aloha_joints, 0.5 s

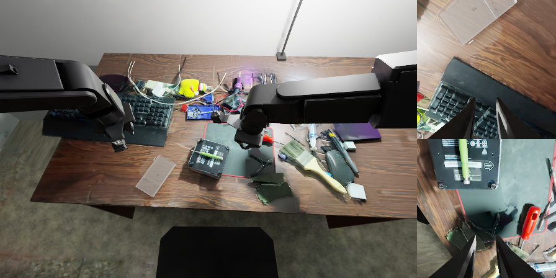R joints -67 27 103 -98 -68 -5 70, 477 -73 126, -1 1 -100, 95 -31 -1, 25. L joints 79 -48 -113 97 -33 -56 14, 509 285 125, 6 -2 -100, -42 91 -4, 25. Torso joints 20. Base. Camera 218 27 603, 49 2 -87, 1 -100 -1
[1.371, -0.832, -1.970, 1.692, -0.568, -0.979, 0.252, 0.25, -1.171, 0.477, 1.801, -1.714, -1.180, -0.084, 1.220, 0.25, 0.020, 0.000, 0.000, 0.000]

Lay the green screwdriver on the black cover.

[1.371, -0.832, -1.970, 1.692, -0.568, -0.979, 0.252, 0.26, -1.195, 0.541, 1.822, -1.738, -1.188, -0.055, 1.192, 0.26, 0.020, 0.000, 0.000, 0.000]
